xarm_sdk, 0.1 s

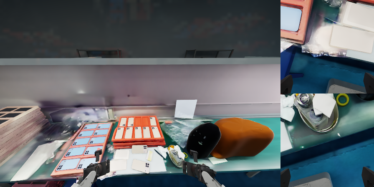R 411 -297 240, 46 -12 -88, -26 -96 0, 89. L 413 336 240, 46 13 -88, 26 -96 -1, 89. Base. Head 0 27. Camera 149 58 961, 90 0 -45, 0 -100 0
right.set_servo_cartesian([410.6, -297.0, 240.2, -179.9, -28.3, -15.3])
right.set_gripper_position(843)
left.set_servo_cartesian([413.0, 336.5, 239.8, -179.7, -28.4, 15.1])
left.set_gripper_position(844)
base.move(0.0, 0.0, 0.0)
head.move(0.0, 26.7)

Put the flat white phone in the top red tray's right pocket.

right.set_servo_cartesian([410.6, -297.1, 240.2, -180.0, -28.3, -15.2])
left.set_servo_cartesian([413.0, 336.3, 239.8, -179.6, -28.5, 15.2])
base.move(9.8, -1.5, 0.0)
